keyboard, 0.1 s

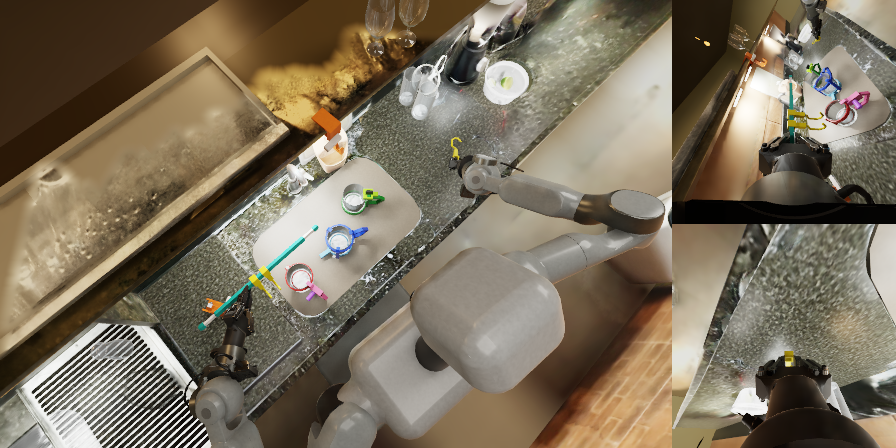R 426 1231 610, 7 81 59, -99 0 12, 22. L -233 1011 125, 7 44 89, 39 81 -43, 12. Camera 1272, 0 96 29, 100 0 0

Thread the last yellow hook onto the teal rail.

R> x22 L> d5 f3 w7 i2 j2 x12
